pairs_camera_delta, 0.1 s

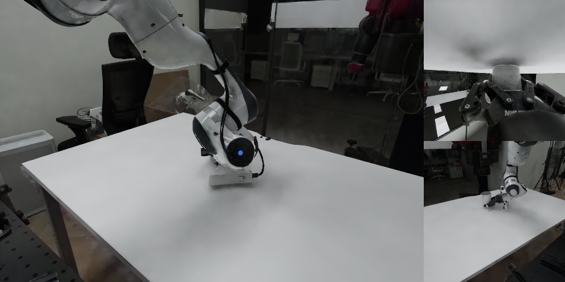R 23 36 916, -13 3 99, -99 5 -13, 74. Camera 432, 1 -92 -40

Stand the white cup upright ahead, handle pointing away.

position x=-1 y=+3 z=-2 rotation rx=-0.4 ry=-0.1 rz=+0.6 grip=-34
